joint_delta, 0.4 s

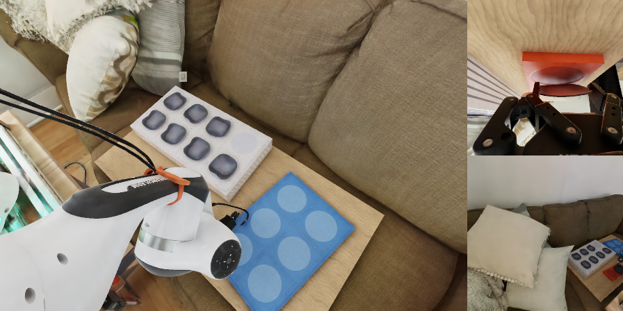R joints -85 74 25 -112 -12 134 -148, 260 -179 223, -4 76 -65, -100 -4 2, 72. Camera 278 -518 880, 30 42 -86, 70 -71 -11

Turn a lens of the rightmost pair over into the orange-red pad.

R505527495506467571523460
